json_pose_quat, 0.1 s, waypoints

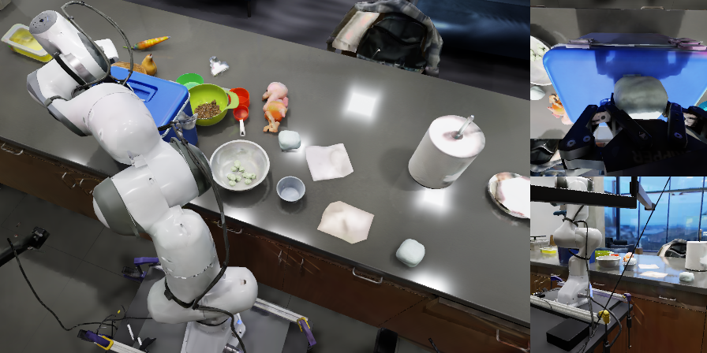R 462 478 319, 28 -1 -96, 4 100 0, 70. Camera -138 -203 1141, 49 16 -86, 32 -95 0
{"arm": {"position": [0.462, 0.478, 0.319], "rotation": [0.141, 0.021, 0.990, -0.004], "gripper": 0.070}}

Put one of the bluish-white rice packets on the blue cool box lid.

{"arm": {"position": [0.455, 0.474, 0.308], "rotation": [0.139, 0.022, 0.990, -0.003], "gripper": 0.031}}
